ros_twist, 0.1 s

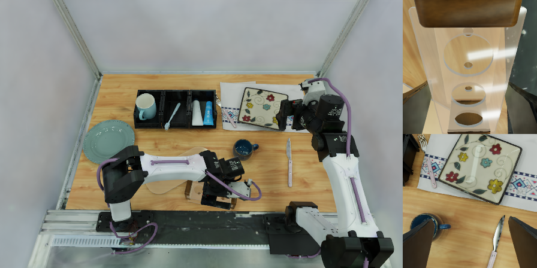R 311 -277 271, 86 20 -47, 21 -98 -3, 84. L 99 -15 61, -6 -20 -98, -98 19 3, 84. Camera -167 10 952, 50 2 -86, 1 -100 -1

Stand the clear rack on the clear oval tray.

right_twist: {linear: {x: 0.000, y: 0.000, z: 0.000}, angular: {x: 0.00, y: 0.00, z: 0.00}}
right_gripper: {position: 0.084}
left_twist: {linear: {x: -0.003, y: 0.009, z: -0.001}, angular: {x: 0.06, y: 0.01, z: -0.01}}
left_gripper: {position: 0.043}
